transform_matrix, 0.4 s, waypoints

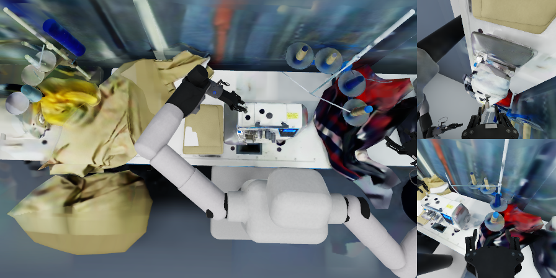R 263 -429 436, 75 31 -58, 37 -93 -1, 70. L 402 119 284, -20 -77 -61, 91 8 -40, 33. Camera 79 250 1416, 15 1 -99, 3 -100 0
right matrix: 0.544 0.373 0.752 0.263 0.207 -0.928 0.310 -0.429 0.813 -0.013 -0.582 0.436; gripper: 0.070
left matrix: -0.362 0.911 -0.199 0.402 0.636 0.085 -0.767 0.119 -0.681 -0.404 -0.610 0.284; gripper: 0.033

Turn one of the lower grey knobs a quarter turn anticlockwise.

right matrix: 0.543 0.371 0.753 0.263 0.203 -0.928 0.311 -0.429 0.815 -0.016 -0.580 0.437
left matrix: -0.507 0.855 -0.110 0.394 0.584 0.247 -0.773 0.143 -0.634 -0.457 -0.624 0.275; gripper: 0.038
